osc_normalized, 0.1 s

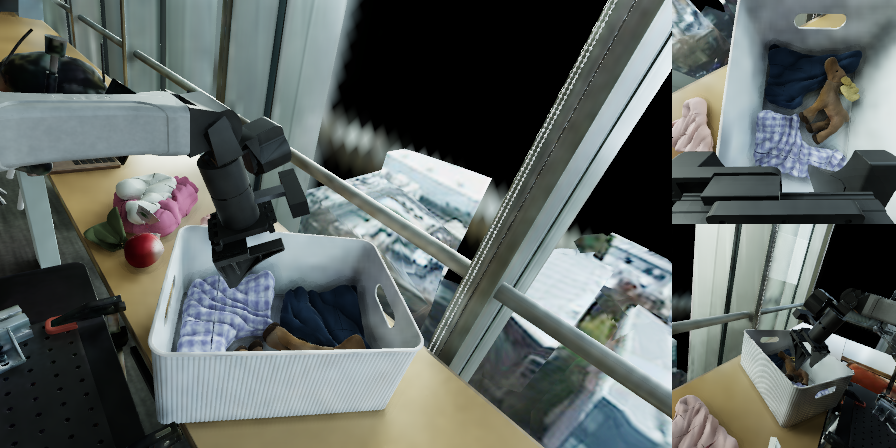R 492 54 156, 39 -3 -92, -30 -95 -10, 74. Camera 272 -377 537, 62 62 -48, 77 -59 23

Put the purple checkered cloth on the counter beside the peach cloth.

[-0.006, -0.001, -0.034, -0.003, 0.018, -0.002, -1.00]
